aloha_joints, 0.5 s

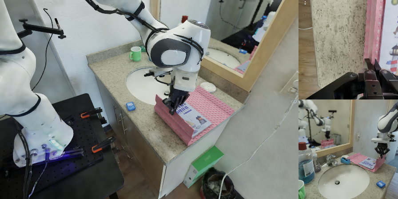R joints -15 11 -6 -129 -3 134 65, 471 -191 111, -13 0 -99, 99 9 -13, 4. Camera 171 -507 597, 36 62 -70, 86 -50 0
[-0.270, 0.198, -0.098, -2.251, -0.055, 2.343, 1.138, 0.05]

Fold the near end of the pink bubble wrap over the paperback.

[-0.197, 0.563, -0.089, -1.727, -0.073, 2.013, 1.247, 0.00]
